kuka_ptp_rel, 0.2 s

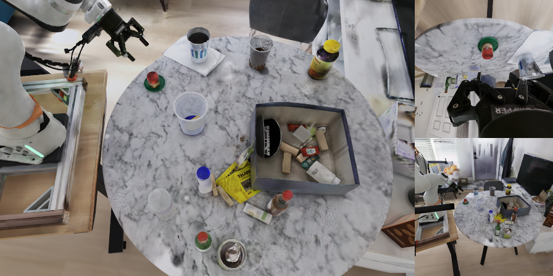R joints 140 47 -66 -146 -7 151 118, 299 311 146, 61 -41 -68, 58 82 3, 81. Camera 489 -434 880, 4 45 -89, 100 -7 0

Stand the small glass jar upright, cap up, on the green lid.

PTP_REL {A1 -0.07, A2 0.19, A3 0.06, A4 0.10, A5 0.35, A6 -0.12, A7 -0.40}
GRIP(80.0)
